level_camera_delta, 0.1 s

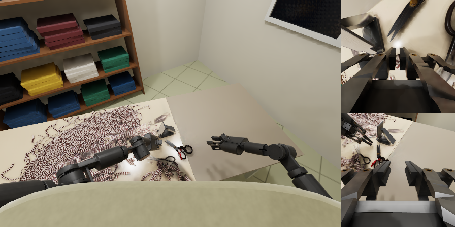R 226 767 424, -48 69 53, 74 1 67, 31. L -92 908 482, 24 88 41, 9 40 -91, 7. Base. Camera 944, -1 77 64, 100 2 0

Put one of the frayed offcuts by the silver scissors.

R500500500500500500501 L500507501500500500497 B500500500
